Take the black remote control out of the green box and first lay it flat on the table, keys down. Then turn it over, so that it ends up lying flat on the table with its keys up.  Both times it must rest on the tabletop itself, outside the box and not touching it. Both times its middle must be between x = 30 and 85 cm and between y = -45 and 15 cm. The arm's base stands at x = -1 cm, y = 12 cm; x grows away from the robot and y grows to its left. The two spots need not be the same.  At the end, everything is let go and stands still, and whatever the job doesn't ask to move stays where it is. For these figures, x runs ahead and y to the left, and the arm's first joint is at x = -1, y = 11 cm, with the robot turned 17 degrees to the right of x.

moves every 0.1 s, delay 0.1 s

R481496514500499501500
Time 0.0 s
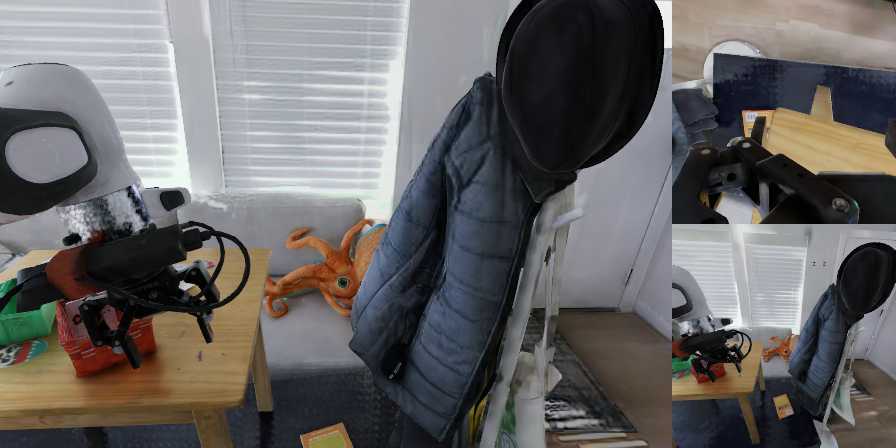C524 R453589348527596494406524475088e394506241

R462491527500497503500
R442487542500496505500
R430484550500496506500
R425485554499497506500
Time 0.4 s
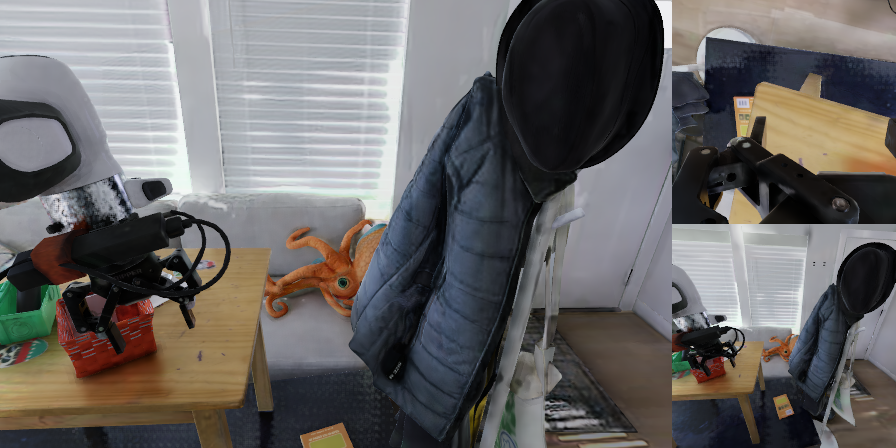C524 R443588355525597497407523471088e394506243

R425488555499497507500
R426493555498497507500
R428496555498498507500
R428498555497498507500
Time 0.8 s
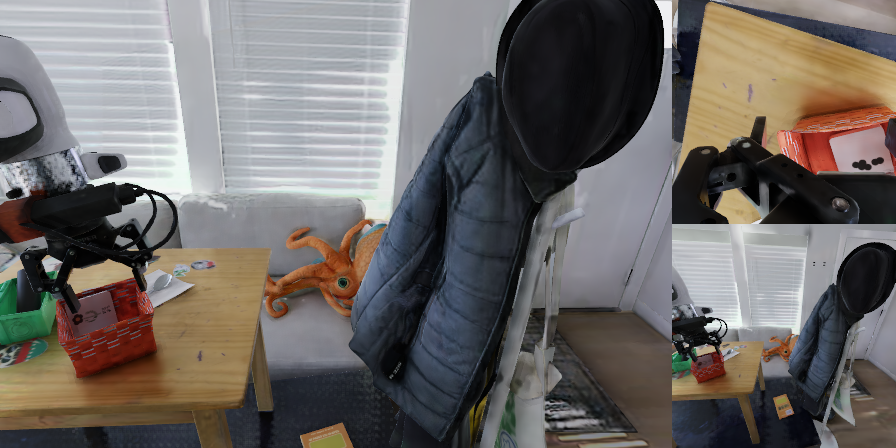C524 R420584371520598499408518465088e393506252

R427499556497498507500
R426500557498497507500
R426501557498497507500
R426502557498497507500
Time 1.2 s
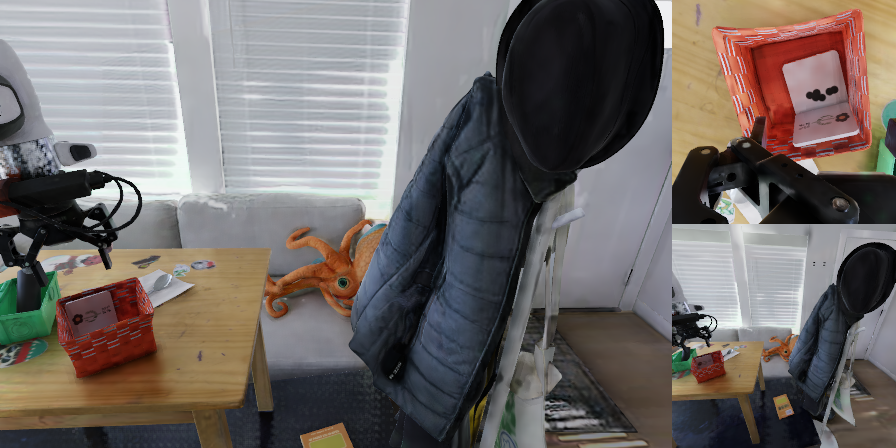C524 R398585386514599501409513460088e391508266

R426502557497497507500
R425504557497497507500
R425505558497497507500
R428506556498497507500
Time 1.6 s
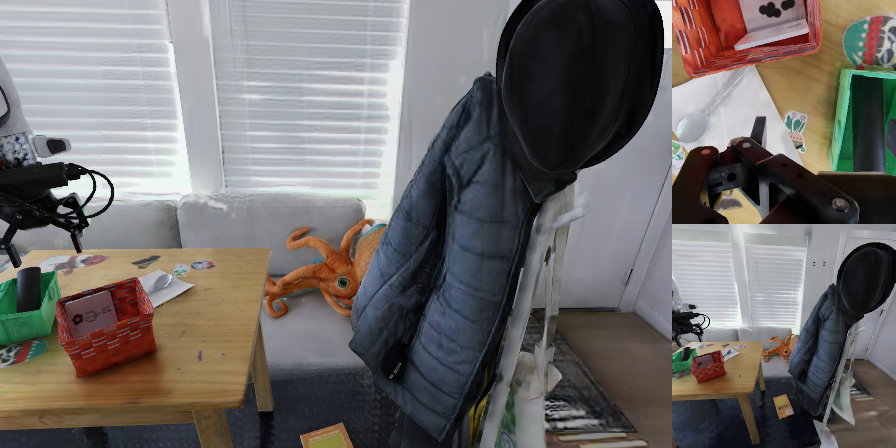C524 R377586402508600501411508455088e387513282

R432507554498498507500
R444506545498499506500
R454504538497499505500
R471501525497500504500
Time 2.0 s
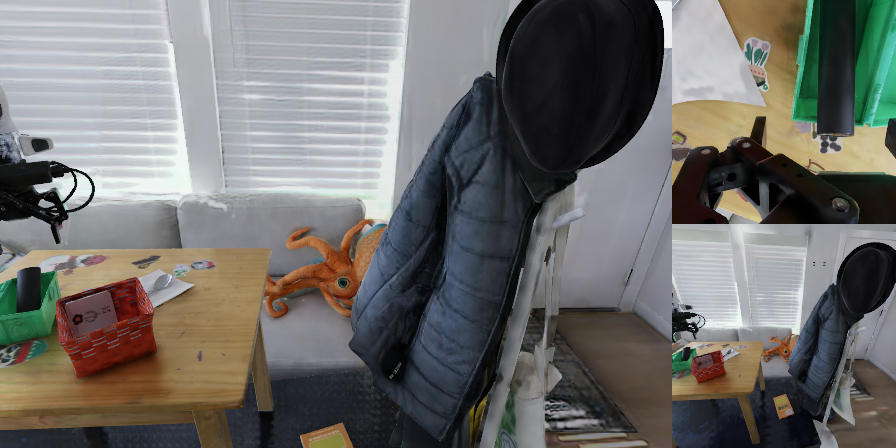C524 R358589416503600502413504451088e382522297

R483498515498501504500
R491496507498502503500
R495495502498502502500
R495495499498502502500
